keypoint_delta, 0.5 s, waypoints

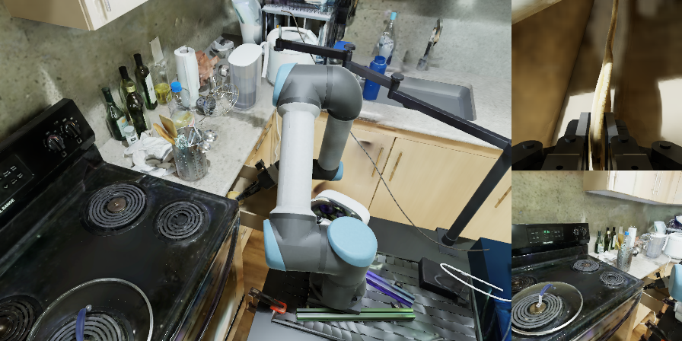R -63 1051 897, -81 51 -27, 9 58 81, 8. Camera 1109, 0 71 71, 100 0 0

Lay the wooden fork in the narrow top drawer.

R520479501497484478502516524
